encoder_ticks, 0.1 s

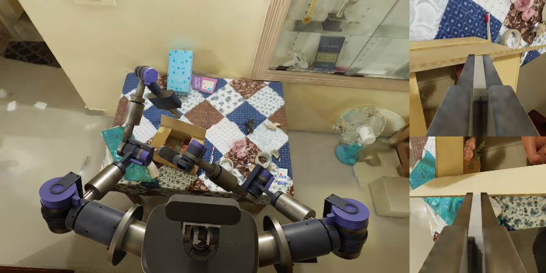R joints 146 -114 -129 -80 6 101 88, 363 182 295, 47 34 -81, -26 -83 -50, 0. L joints 26 95 -92 -63 -32 119 -21, 588 167 297, -12 -48 -87, -24 -83 50, 0. Camera -133 -1 1391, 49 2 -87, 7 -100 2
3705,755,585,1139,2111,3200,3054,0,2344,3131,999,1332,1687,3407,1809,0

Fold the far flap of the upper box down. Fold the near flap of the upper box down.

3684,740,544,1161,2094,3170,3084,0,2308,3132,1010,1444,1692,3342,1839,0
